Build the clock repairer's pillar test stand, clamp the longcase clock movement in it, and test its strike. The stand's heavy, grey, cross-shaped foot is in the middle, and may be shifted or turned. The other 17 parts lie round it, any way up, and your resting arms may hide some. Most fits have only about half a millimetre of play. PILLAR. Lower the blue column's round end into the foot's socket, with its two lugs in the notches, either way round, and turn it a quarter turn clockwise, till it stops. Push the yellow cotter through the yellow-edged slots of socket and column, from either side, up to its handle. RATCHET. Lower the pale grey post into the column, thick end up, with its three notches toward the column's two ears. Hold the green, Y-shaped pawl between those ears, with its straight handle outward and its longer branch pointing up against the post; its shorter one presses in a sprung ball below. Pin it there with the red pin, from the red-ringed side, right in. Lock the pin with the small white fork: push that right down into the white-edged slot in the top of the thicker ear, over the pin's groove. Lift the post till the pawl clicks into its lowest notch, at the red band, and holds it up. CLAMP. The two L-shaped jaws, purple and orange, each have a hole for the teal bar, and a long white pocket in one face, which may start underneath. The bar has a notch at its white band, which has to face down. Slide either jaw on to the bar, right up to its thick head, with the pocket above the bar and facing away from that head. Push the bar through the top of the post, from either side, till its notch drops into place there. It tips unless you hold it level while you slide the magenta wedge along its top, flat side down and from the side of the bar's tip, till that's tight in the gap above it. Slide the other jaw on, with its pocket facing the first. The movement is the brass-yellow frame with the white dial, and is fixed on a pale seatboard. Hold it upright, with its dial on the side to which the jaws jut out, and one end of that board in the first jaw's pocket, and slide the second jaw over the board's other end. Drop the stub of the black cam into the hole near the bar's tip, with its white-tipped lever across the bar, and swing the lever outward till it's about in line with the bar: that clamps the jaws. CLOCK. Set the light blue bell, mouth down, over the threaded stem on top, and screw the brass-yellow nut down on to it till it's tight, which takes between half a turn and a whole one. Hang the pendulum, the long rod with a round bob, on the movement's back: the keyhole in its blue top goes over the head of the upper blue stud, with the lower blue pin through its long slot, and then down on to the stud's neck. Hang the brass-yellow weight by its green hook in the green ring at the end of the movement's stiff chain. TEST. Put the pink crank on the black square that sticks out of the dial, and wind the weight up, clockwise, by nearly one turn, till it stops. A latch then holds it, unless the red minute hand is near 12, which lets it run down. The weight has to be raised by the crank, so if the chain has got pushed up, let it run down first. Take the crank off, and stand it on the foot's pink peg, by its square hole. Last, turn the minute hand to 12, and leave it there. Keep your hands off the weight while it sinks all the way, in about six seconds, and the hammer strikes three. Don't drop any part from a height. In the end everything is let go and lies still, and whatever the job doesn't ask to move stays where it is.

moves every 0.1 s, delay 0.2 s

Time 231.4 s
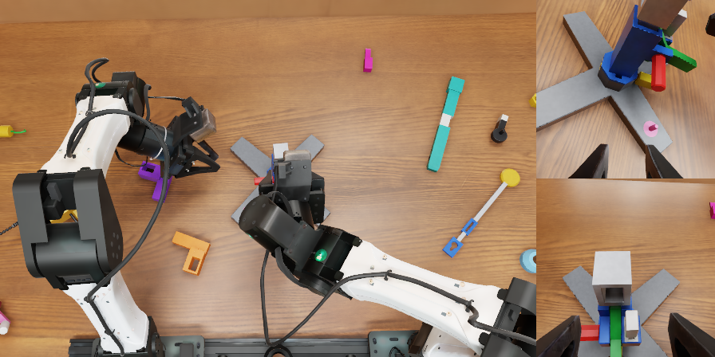C570 R508687322493552585600499508058 L476697330579561493518465408025

R494492503
R496495502
R498498501
R498499501
hold
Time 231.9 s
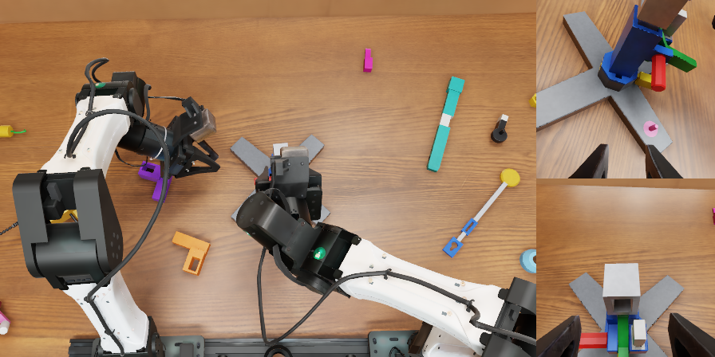C570 R506685323492551586600500509058 L476697330579561493518465408025

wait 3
R500504508
R500508514
R501510513
R500510510
R499508509
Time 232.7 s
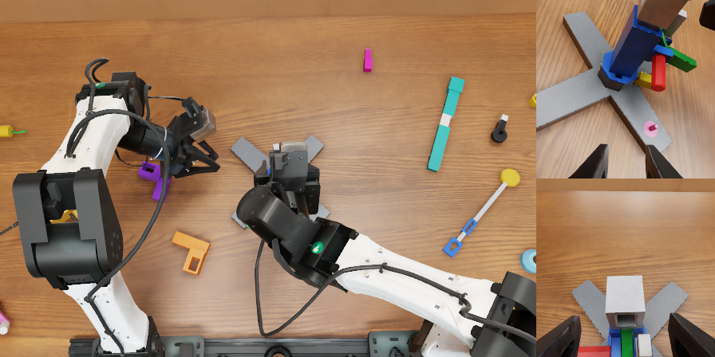C570 R506686326492550586600502508058 L476697330579561493518465408025

R500507509500499500500
R500506508
R501506504
R501509504
R501509505
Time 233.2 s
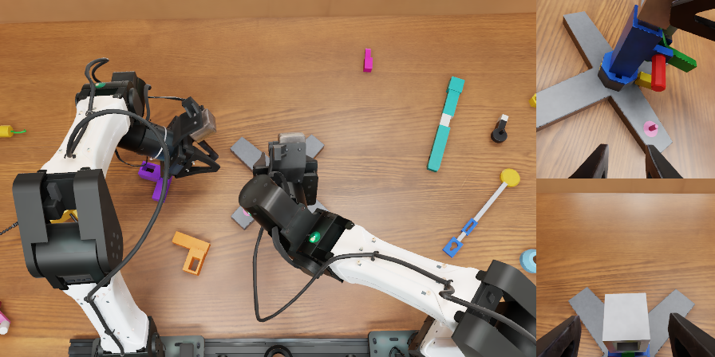C570 R505687331491549587600503509058 L476697330579561493518465408025

R501509506
R501506504
R501504502
R501502501
hold
